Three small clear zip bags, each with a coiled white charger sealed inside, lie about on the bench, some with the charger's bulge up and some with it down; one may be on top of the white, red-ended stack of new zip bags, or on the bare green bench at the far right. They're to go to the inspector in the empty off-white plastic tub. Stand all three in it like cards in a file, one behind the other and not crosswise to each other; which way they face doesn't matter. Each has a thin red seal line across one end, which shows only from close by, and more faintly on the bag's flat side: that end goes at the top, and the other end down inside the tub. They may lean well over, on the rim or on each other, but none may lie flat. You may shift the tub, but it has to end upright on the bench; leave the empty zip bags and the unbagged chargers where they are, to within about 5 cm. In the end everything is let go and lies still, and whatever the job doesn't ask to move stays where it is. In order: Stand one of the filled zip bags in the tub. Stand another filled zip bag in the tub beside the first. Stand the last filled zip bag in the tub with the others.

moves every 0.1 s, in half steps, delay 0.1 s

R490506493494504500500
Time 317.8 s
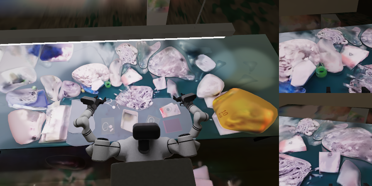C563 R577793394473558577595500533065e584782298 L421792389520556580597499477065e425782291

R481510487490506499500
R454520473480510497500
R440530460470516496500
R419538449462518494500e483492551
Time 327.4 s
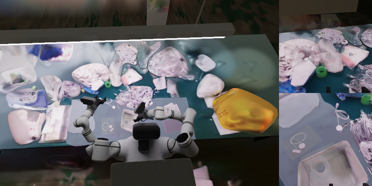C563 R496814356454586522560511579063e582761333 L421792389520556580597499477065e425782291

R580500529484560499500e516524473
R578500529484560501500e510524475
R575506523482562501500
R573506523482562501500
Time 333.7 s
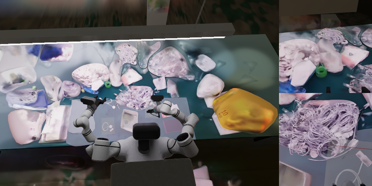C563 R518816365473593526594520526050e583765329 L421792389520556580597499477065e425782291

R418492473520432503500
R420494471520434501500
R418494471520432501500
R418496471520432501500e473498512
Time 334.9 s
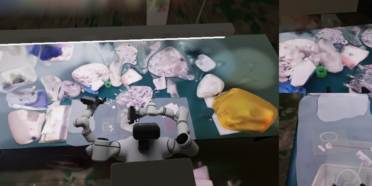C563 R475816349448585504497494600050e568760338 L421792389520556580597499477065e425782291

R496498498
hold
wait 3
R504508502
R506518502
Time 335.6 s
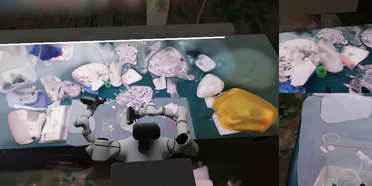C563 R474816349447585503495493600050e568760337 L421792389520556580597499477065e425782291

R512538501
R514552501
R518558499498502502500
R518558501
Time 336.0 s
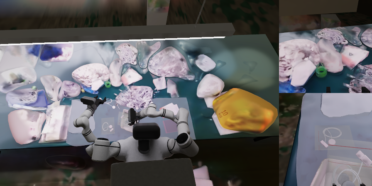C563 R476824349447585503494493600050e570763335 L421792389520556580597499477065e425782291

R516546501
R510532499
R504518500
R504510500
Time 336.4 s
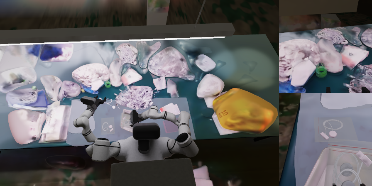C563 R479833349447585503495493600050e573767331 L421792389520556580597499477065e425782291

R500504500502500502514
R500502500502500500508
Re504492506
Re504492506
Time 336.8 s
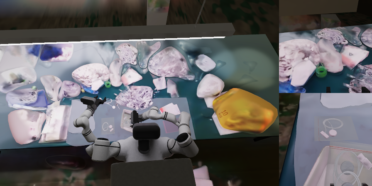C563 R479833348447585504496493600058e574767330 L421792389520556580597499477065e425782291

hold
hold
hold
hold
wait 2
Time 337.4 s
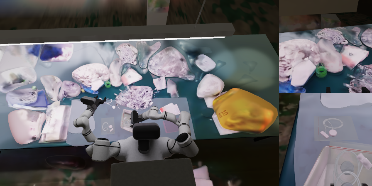C563 R479833349447584504495493600058e574767331 L421792389520556580597499477065e425782291

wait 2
R504494498 L500508496496498500500
R510486499 L503516492492496501500
R522472499 L507534486484492501500
R528458502 L509550481478488501500
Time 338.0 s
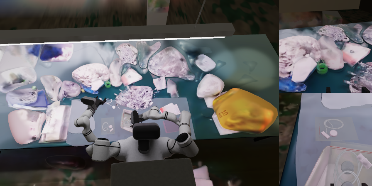C563 R481831348447584504495493600058e576765331 L421795388517560578598498480065e425782291

R546448505500502500506 L512566475470484502500e500500500
R562440506500500500506 L514574471466482504500e498498504
R581440511 L506578466466482506500
R591440514 L506578470466480504500
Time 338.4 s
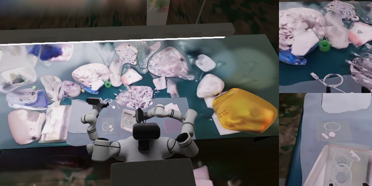C563 R492817349446584503494493600063e587759332 L423811381506578562600497495065e427782293

R603440519 L514582473466482504500
R609440521 L514580477470484504500e495494516
R613440521 L511570481476488500500e482492507
R611440517e567460458 L497558486482492503500
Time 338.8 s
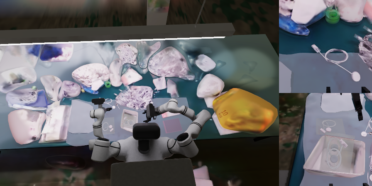C563 R510805352446584503494492600063e601750328 L426826376499589545600498507065e429782296

R599448514e553468459 L498538494488494503500
R586458510 L504524498494496502500
R560470508 L504512500e470490498
R540482507 L502504500e456486497
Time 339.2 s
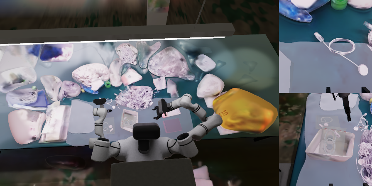C563 R528794355446584504494492600063e611743321 L426834375496593538599500511065e428781298

R518492501 L490500499
R508498501 L494500500
hold
hold
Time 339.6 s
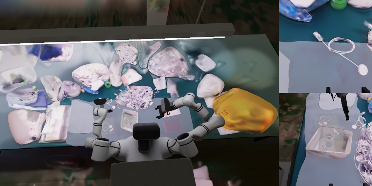C563 R532793355446584504495493600063e613741320 L426834375496593538599500511065e423780297

hold
L500508496
L501514492
L501530484498500502500e485500479
L503542478e484500471
L497542480500502504500
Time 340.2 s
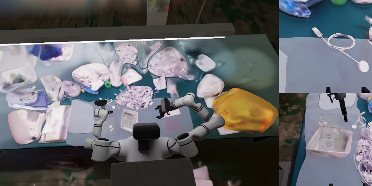C563 R532793355446584504495493600063e613741320 L427840372495593537599501511065e422780294

L497538484
L503524490e485496487
L502514496e476490498
L494504502
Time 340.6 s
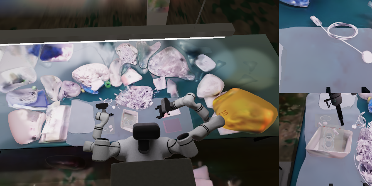C563 R532793355446584504495493600063e613741320 L427845370494593537599502511065e421780290

L496500500
hold
hold
L498500496
L499500492
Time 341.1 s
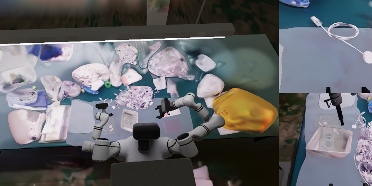C563 R532793355446584504495493600063e613741320 L426845370494593537599502511065e419780289

L501500480
L504498470
L505500458498502500500e482494467
L507502452e479492459
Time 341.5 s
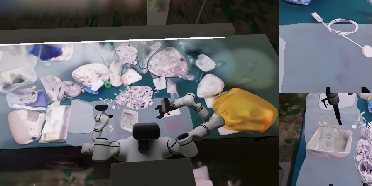C563 R532793355446584504495493600063e613741320 L428845364495593537599502510065e419780284

L499502448500502502500
L499502446
L500502444
L499500446
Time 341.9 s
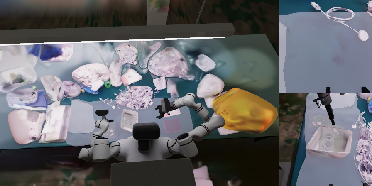C563 R532793355446584504495493600063e613741320 L428845355494593537600502509065e417779275

L499500446
L499502446
L499502446e495482448
L499500450e495480450
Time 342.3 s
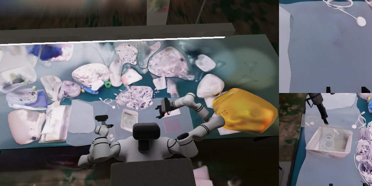C563 R532793355446584504495493600063e613741320 L429845343495593537600502509065e418777263

L496500464
L498502476
L499496492506502502500
L498492500514502503500
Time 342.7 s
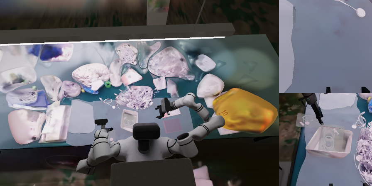C563 R532793355446584504495493600063e613741320 L428845338494592538600502509065e419774256

L496484500526502506500
L494478496536502508500
L486470475537512520500e620442375
L477464456534522532500e632422384
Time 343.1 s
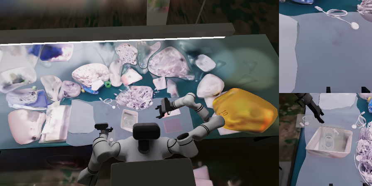C563 R532793355446584504495493600063e613741320 L428839337491579560599511500065e429765238

L464466430525526542471
L462466411514540555471
L466474400508546563481
L474478398508550567500
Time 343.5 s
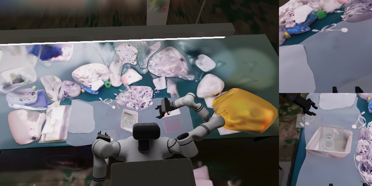C563 R532793355446584504495493600063e613741320 L420832322482563575584550478037e444748222

L488488399508550569500
L496494406508550569500
L507516420508548563500
L514534433508546559500
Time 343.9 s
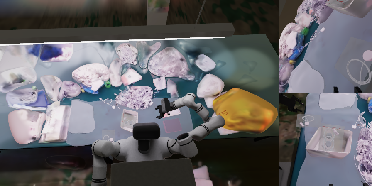C563 R532793355446584504495493600063e613741320 L419833301483551584534583456037e445743220

L517548457509536547500
L516554477510528535500
L512542501507518518500
L507530512505508508500
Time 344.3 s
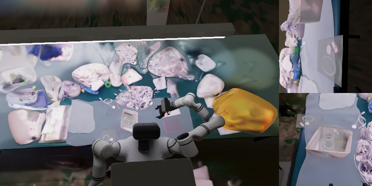C563 R532793355446584504495493600063e613741320 L422844293489545589501589455037e441754225

L503514508504504504500
L503504508e486506507
L502498506e488500501
L498498502
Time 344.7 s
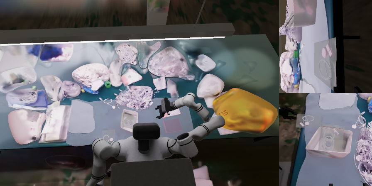C563 R532793355446584504495493600063e613741320 L422846294490543590499590457037e439759228

hold
hold
hold
hold
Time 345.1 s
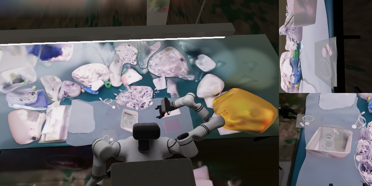C563 R532793355446584504495493600063e613741320 L422845294490543590499590457037e439759228

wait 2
L504498504500496500500
L507498508502494500500
L513498519502492500500
L514498531502490502500
L506498534500492500500e494494498
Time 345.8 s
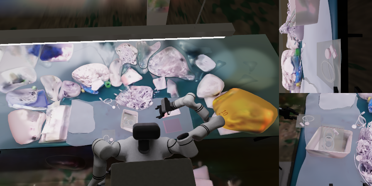C563 R532793355446584504495493600063e613741320 L424844298485541590500591458037e441758227

L498502536e474496500
L490502525
L495500518
L499500508
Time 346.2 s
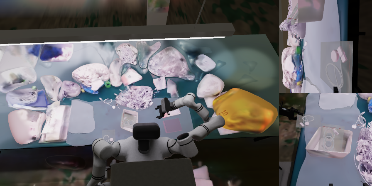C563 R532793355446584504495493600063e613741320 L424844304484542589502591458037e439758227

Le490502503
Le490502503
hold
hold
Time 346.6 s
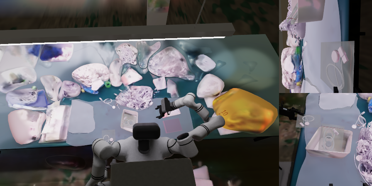C563 R532793355446584504495493600063e613741320 L424845304484542589502591458037e438757227

hold
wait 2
L498500498500500502463
L498500498500500500463
L500498500500500500477
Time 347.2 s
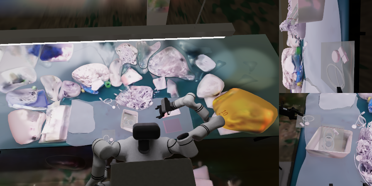C563 R532793355446584504495493600063e613741320 L423843305483540590501591459011e438757227

L502504496498500500490
L502500496498500500491
L502496496498500500491e484492497
L500492496e482486495
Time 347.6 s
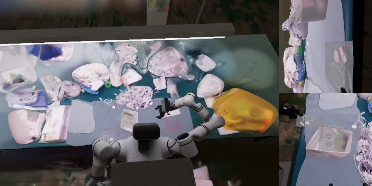C563 R532793355446584504495493600063e613741320 L423843305483541590501591459009e438756227

L500488498
L500472500
L500456502498500500493
L500434506496504500495
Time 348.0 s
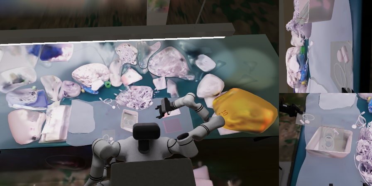C563 R532793355446584504495493600063e613741320 L424836307484540590501591459004e435749224

L499416512496506502500
L503402520498514502500
L506396528498520502500
L511400543496532504500
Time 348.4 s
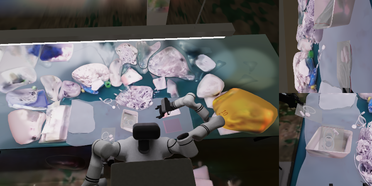C563 R532793355446584504495493600063e613741320 L425816312492541591497591458003e428732221

L519408553494542504498
L527422572492554505498
L535432584492562505498
L540448591494568506498
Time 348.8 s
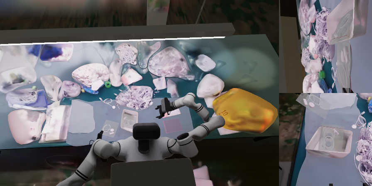C563 R532793355446584504495493600063e613741320 L429800325518546587482589457003e411716230

L544460593493572508498
L548472595495576510498
L552478596497578510498
L560486596499580510498
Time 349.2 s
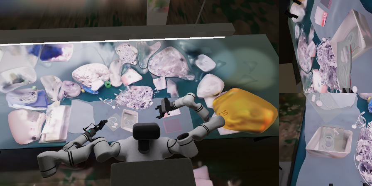C563 R532793355446584504495493600063e613741320 L438794345559553562459585466003e389708265

L570492595499584508498e482532683
L587510580499584508498e509540703
L604522569498584506498e544544719
L607530545498574504498e562546690
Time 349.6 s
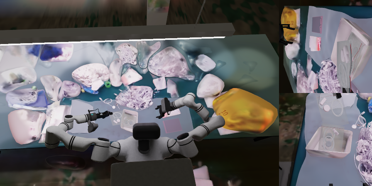C563 R532793355446584504495493600063e613741320 L449798359577557527444582487003e388713297

L607532525498562502498e572548651
L578524501496536500498
L545518489496518500498
L519510491498508500498
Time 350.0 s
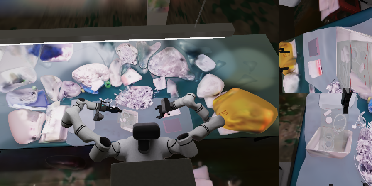C563 R532793355446584504495493600063e613741320 L463804362581559503441581503003e397720319

L508502495
L502500496
L502500496
L502500496
L502500496
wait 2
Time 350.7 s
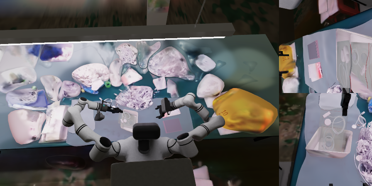C563 R532793355446584504495493600063e613741320 L464804362581559502441581503003e398721321

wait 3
L502508500
L502516502
L504532502
L506542500500502500498
